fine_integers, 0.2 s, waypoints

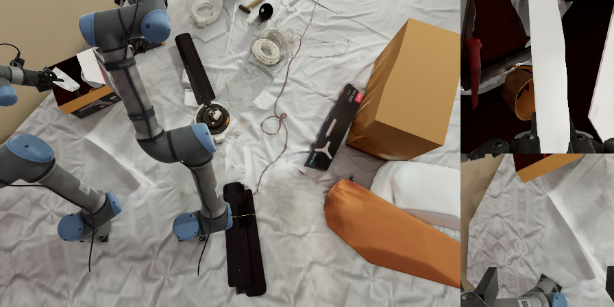R 576 -58 611, -15 63 -76, 20 -74 -65, 87. L 705 412 253, 38 -42 -82, 54 -62 57, 18. Camera -15 -449 1318, 30 0 -95, -1 -100 0
57604,-5772,61124,-24218,-3116,964,8745,70486,41229,25272,23981,9081,2874,1782

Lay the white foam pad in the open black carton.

57603,-5759,61129,-24214,-3113,969,8757,70787,41171,23871,23978,9074,2852,1
